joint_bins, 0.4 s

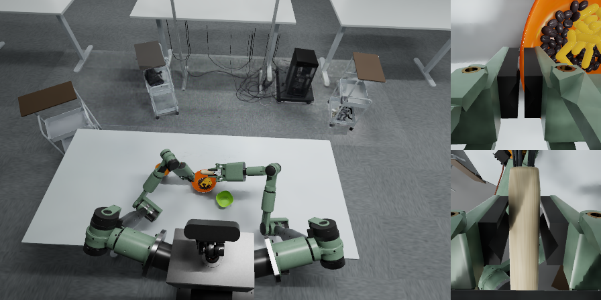R joints 130 -112 -70 -99 43 103 100, 412 51 260, 14 89 -44, -90 -6 -42, 21. L joints 47 96 -74 -93 -31 114 -51, 464 182 61, 6 -29 -96, -1 -96 29, 3. Camera -187 -33 1391, 55 1 -83, 5 -100 2

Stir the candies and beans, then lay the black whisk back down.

125 126 156 187 180 93 139 0 128 128 128 128 128 128 128 0
